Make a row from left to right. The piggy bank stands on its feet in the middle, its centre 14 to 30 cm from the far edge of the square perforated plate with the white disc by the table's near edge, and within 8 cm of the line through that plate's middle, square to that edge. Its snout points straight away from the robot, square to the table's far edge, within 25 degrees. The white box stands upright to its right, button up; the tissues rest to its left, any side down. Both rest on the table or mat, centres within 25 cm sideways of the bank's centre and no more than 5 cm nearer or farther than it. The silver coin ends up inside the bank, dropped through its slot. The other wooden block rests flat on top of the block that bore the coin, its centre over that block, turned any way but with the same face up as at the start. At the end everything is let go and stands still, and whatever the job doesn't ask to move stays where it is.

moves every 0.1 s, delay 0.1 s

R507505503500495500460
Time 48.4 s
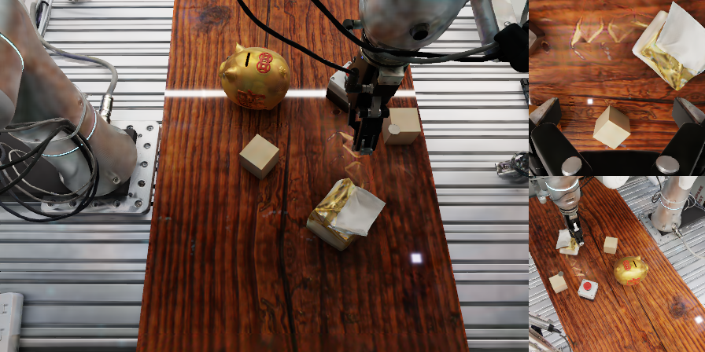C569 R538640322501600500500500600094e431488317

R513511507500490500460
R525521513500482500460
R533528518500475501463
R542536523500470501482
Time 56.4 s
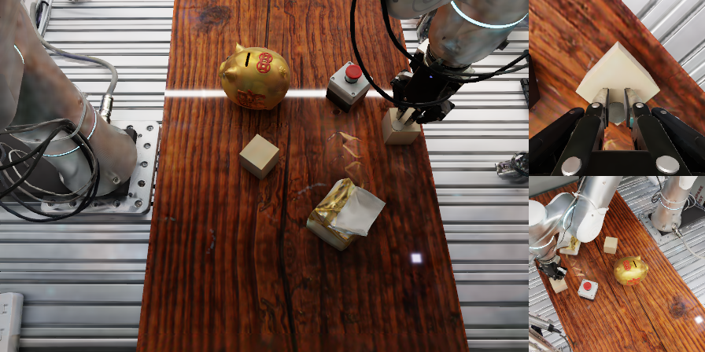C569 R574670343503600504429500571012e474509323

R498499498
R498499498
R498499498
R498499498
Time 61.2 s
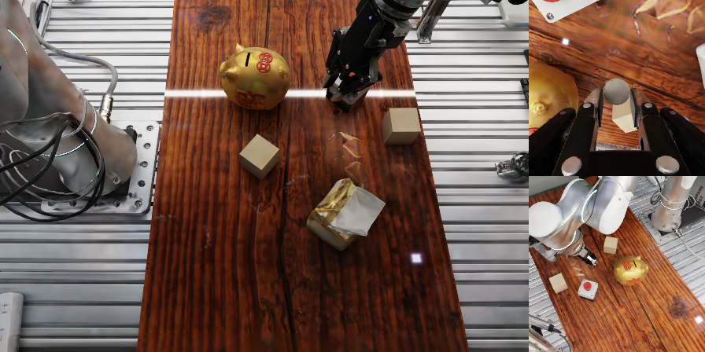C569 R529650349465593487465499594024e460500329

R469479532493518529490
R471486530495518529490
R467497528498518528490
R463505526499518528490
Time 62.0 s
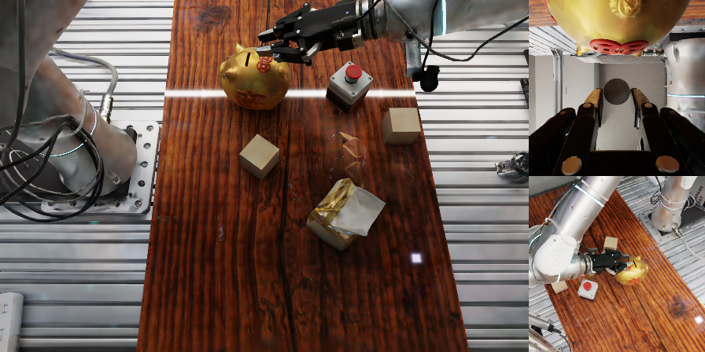C569 R494645371408537512513500599024e492529335

R495505503501503504490
R499502500
hold
hold
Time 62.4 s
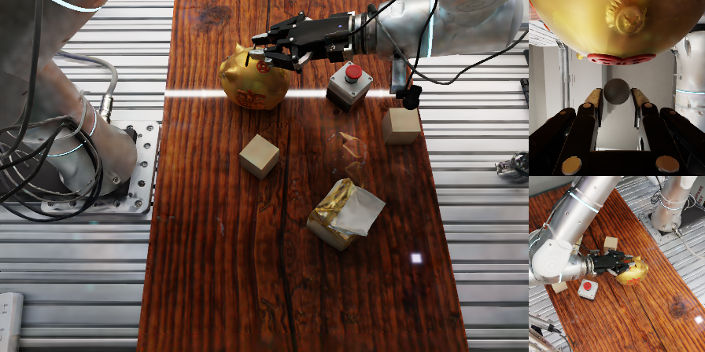C569 R493646371407533515516499599024e494532333

hold
R499501500
R498502500
R497502500
R497502500
R497502500
R497502501
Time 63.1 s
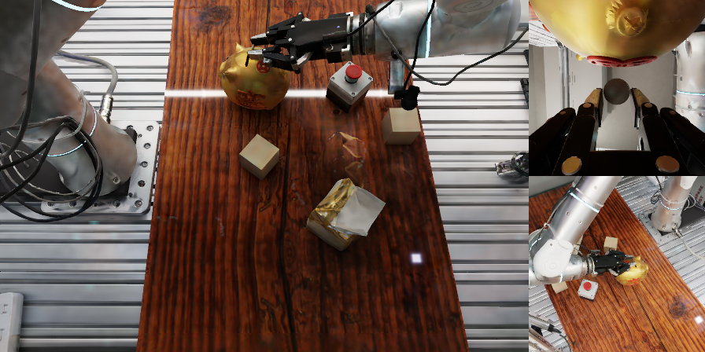C569 R492647371407533515516499599024e494532333

R496502501
R496503501
R496502500
R497502500
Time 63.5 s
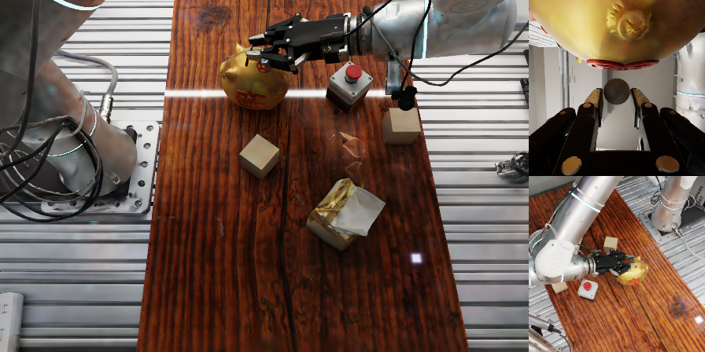C569 R491647372407533515516499599024e494532334

R497502500500499500490
R497503500
R497503500
R497504500
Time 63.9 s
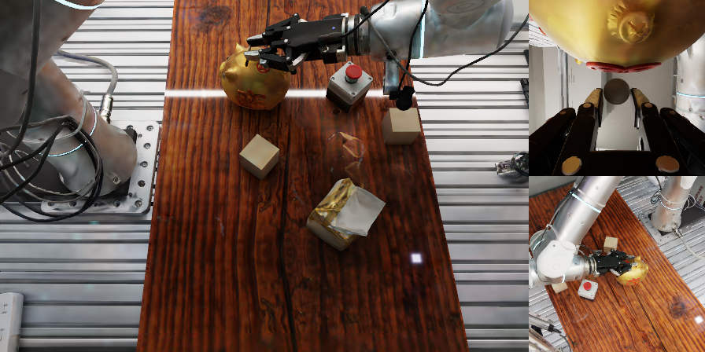C569 R490648372407533515515499599024e494532334

R497504500
R497504500
R497503499
R498504499
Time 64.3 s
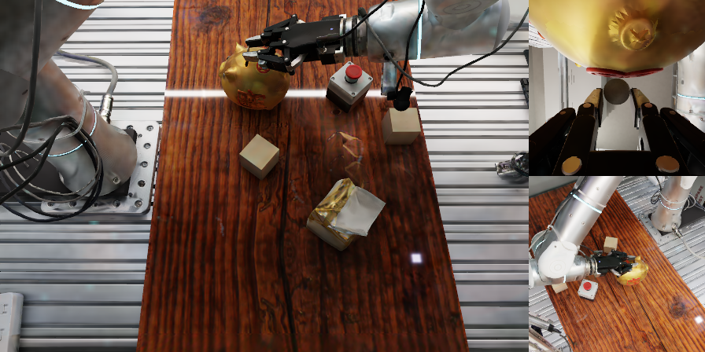C569 R489649372407533515515499599024e494532334

R499504499
R499505499
R499505499
R499505500
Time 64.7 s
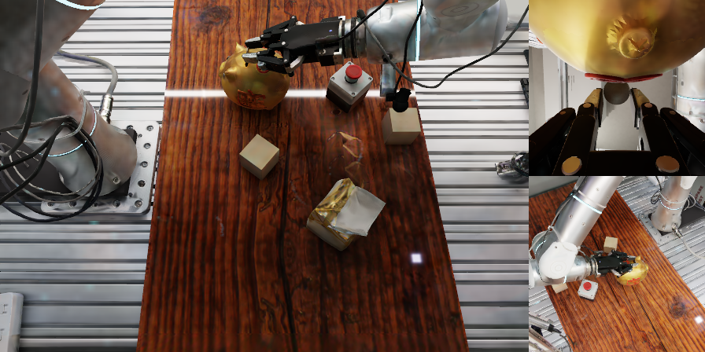C569 R489650372407533515515499599024e494532334

R499504499
R499504499
R500504499
R500504499
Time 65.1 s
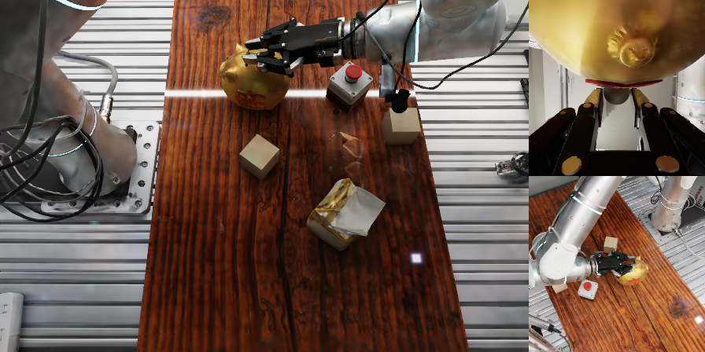C569 R489651372407533515515499599024e494533334

R500504499
R500505499
R500504499
R500503499
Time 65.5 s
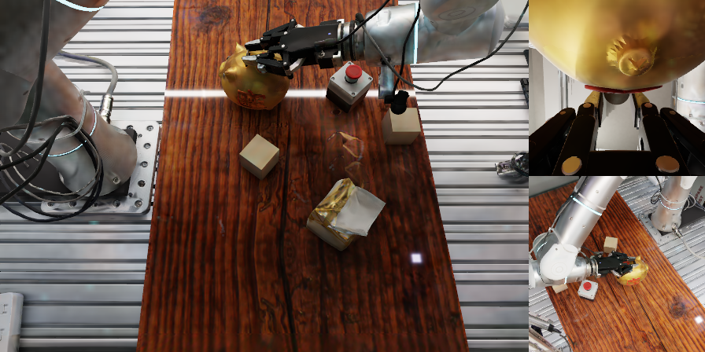C569 R489652372407533515515499599024e495533334

R500502499
hold
hold
R500501500499499500514
R500500500499499500512
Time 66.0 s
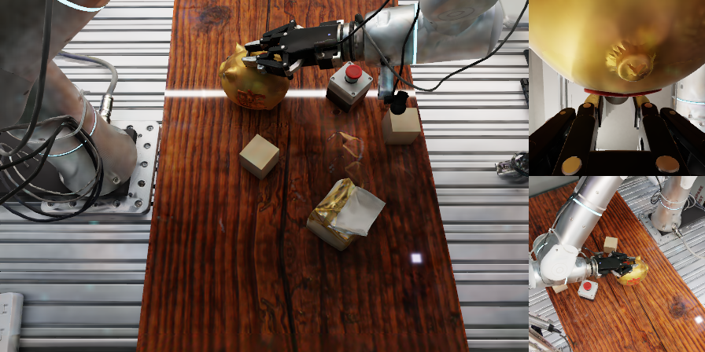C569 R489652372407533514515499599024e495533335

R500500501500500500512
R500499500500500500507
hold
hold
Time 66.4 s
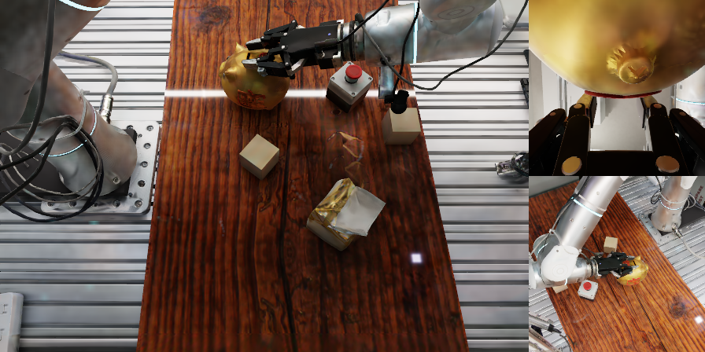C569 R489652372407533514514500599036e495534335

hold
hold
hold
R500492497
R500484494
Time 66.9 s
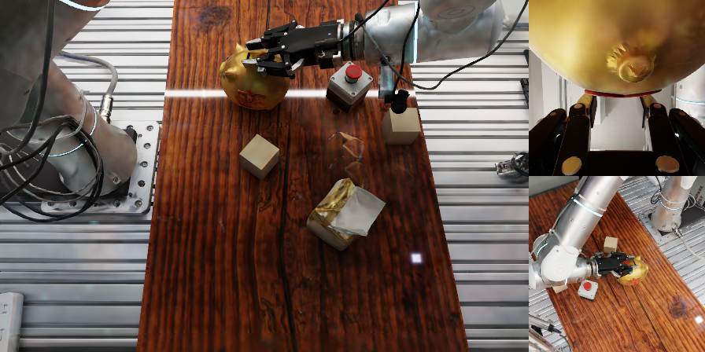C569 R489651372407533513514500599036e493531334

R504486481498505491540
R506492469497510482540
R504495450494514476540
R500501439492516475540
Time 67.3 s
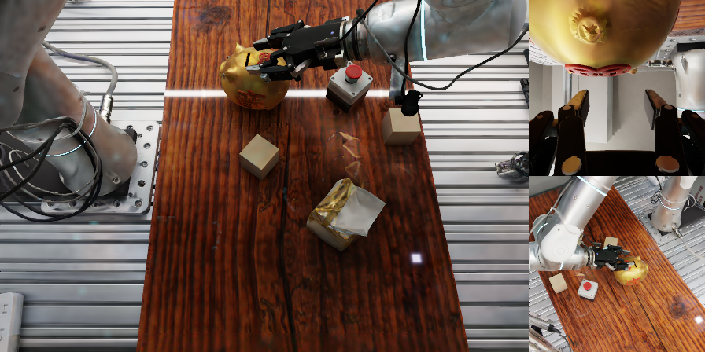C569 R493649365416550520523499597057e483519329

R493509439490517475530
R490516443488517476518
R486522449487516477505
R486527451486516478500
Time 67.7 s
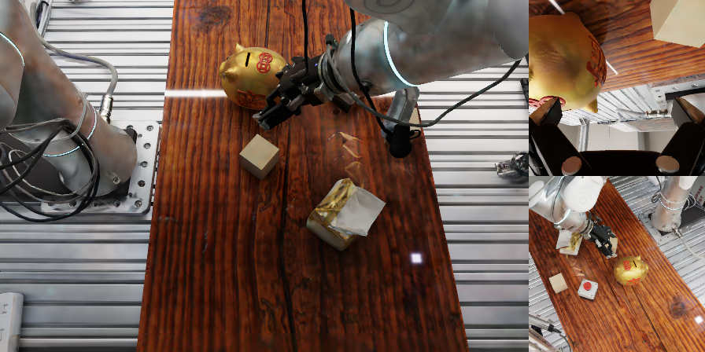C569 R500656341453584527547498588094e453496320

R483526459488513483500
R481525466489510487500
R485519477492506492500
R485513485495503495500
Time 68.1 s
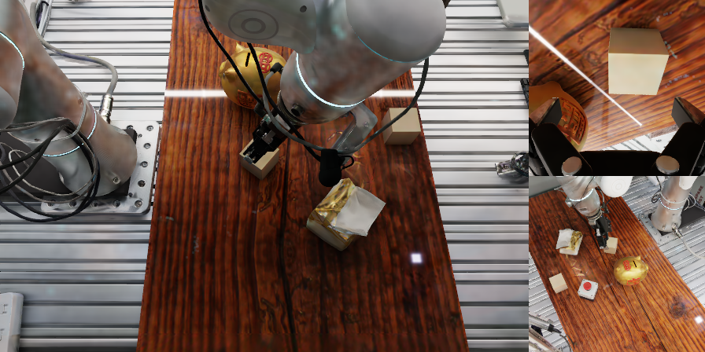C569 R499664328475595520560499580094e437490318

R492507493498502498500
R494503498
R498501500
hold
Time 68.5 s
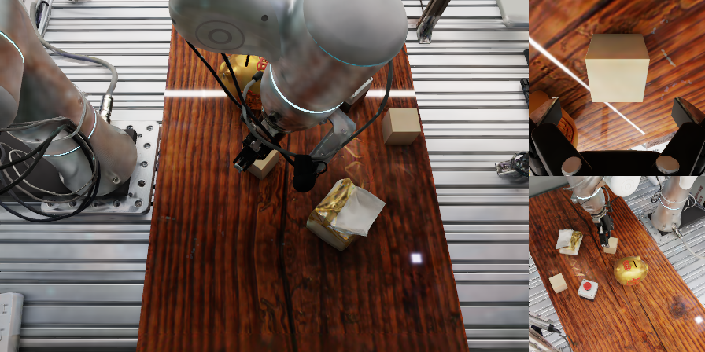C569 R497666326478596518562500578094e435489318

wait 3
R500508500
R500515500
R497522500
R497525500
R496522500
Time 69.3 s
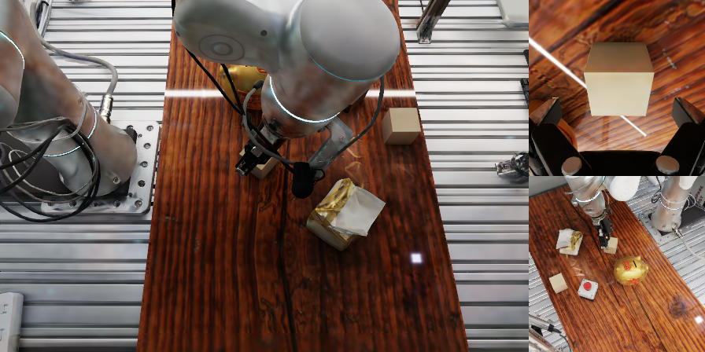C569 R497673325479596518562499578094e441491319

R496517500
R498509501499499500476
R499504501499499500476
R499500501500499500466
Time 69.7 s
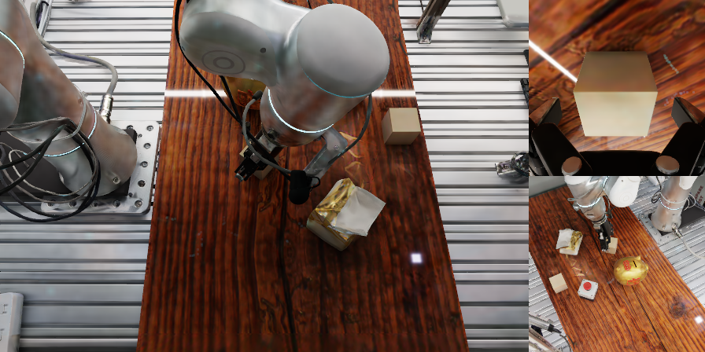C569 R496677326479596517562500579078e446493320

R500499500500500500482
R500499500500500500484
R501499500500500500492
R501498500500500500476
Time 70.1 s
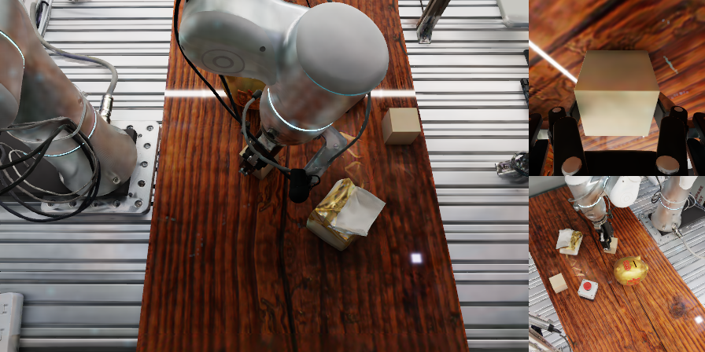C569 R496677326479596517562500579062e446493320

R501498500500500500476
R502496500500500500460
R501494500500500500460
R502489500500500500460
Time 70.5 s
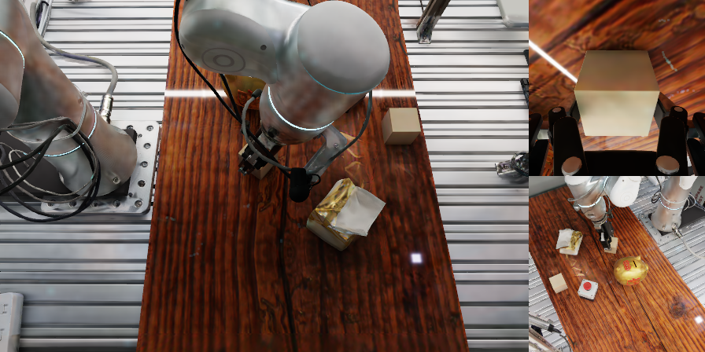C569 R496676326478596517562500579062e444492320

R502484499
R503488499
R504495499
hold
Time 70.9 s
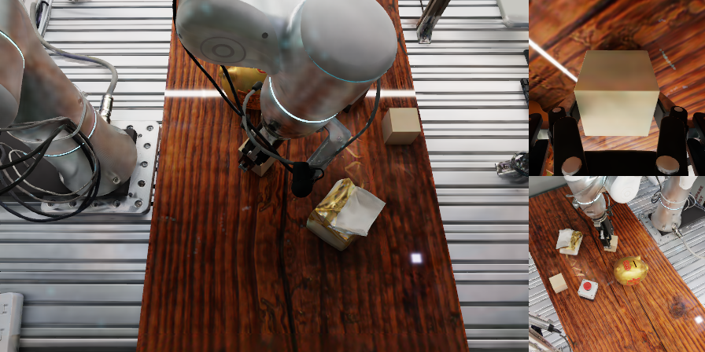C569 R496672326478596517561500579062e441491319

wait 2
R509497501500503500490
R518494504500506500490
R536488508500511499490
R548484511500515499490
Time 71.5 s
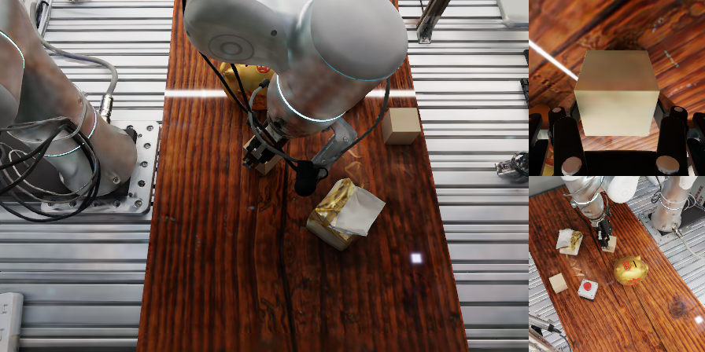C569 R501670327479596519569501573062e442491319

R561480514500517498490
R568478516501519498490
R571478517501520498490
R573480516500521498490
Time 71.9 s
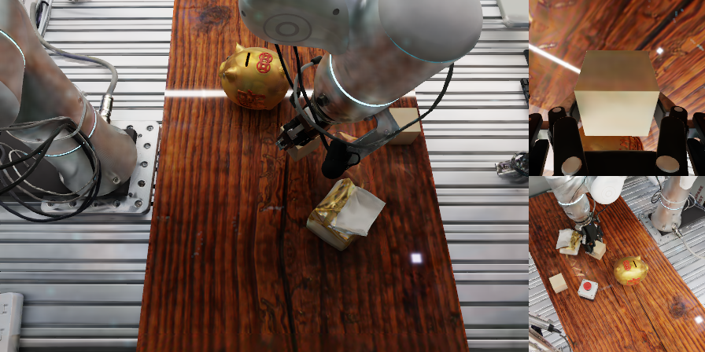C569 R524663332485596524586501551062e448493321

R573484517500519498490
R573487518500518499490
R573490517500519499490
R574492517500519498490
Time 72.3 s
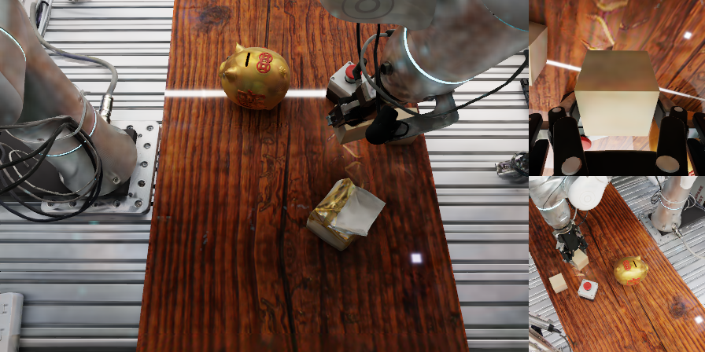C569 R550658339492596526597501523062e458498324

R567495516500519498490
R561498515500519499490
R543505511500511499490
R529510507
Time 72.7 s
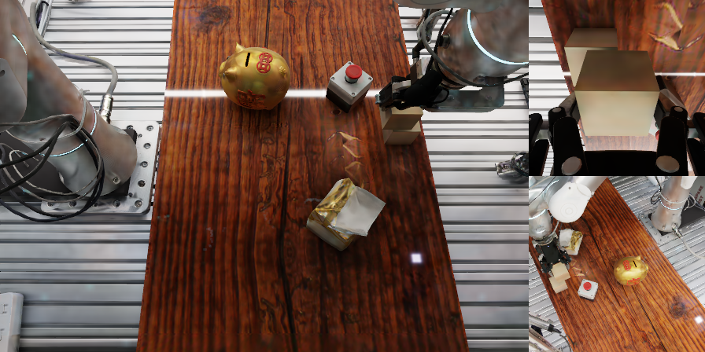C569 R570658343499596527600501500062e467503328

R513512503
R505512502
R501506501
R500503501
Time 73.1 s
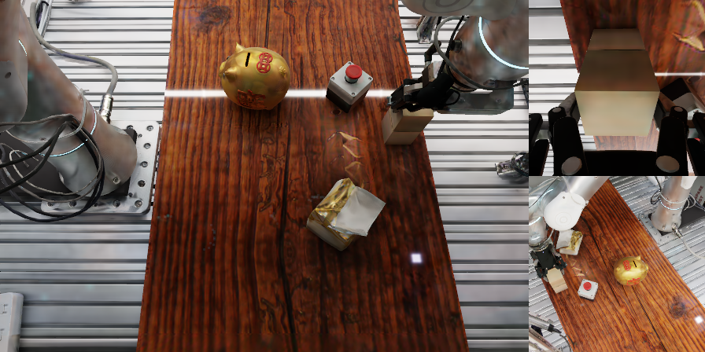C569 R575662344500596527600500499062e472507330

hold
hold
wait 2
R500500501501500500532
R500499501501500500532
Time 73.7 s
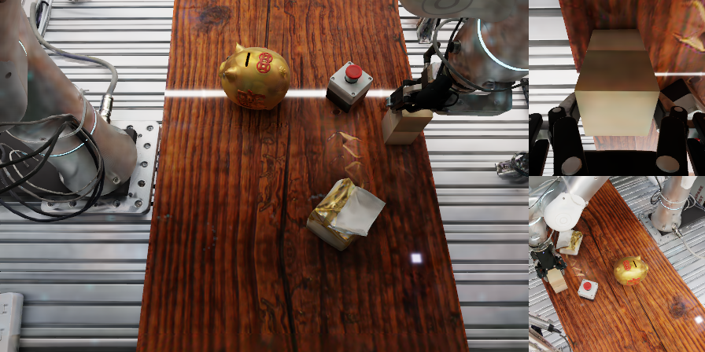C569 R575662345500596528600500499062e472507330

R500499500500500500532
R500499501500500500526
R500499501500500500511
hold
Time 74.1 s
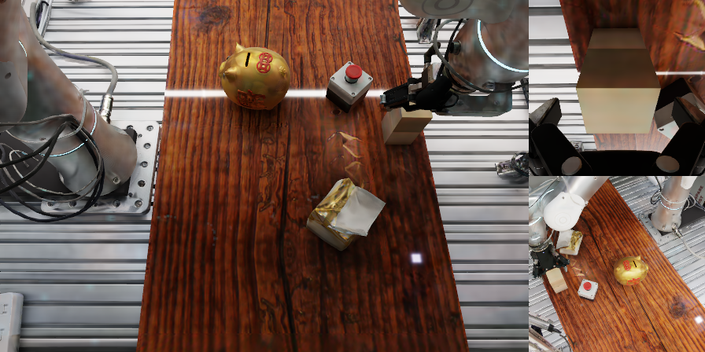C569 R575662345500596528600500499093e472507330

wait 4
R499492500
R499484500
R492479508498494499500
R483480516496488499500
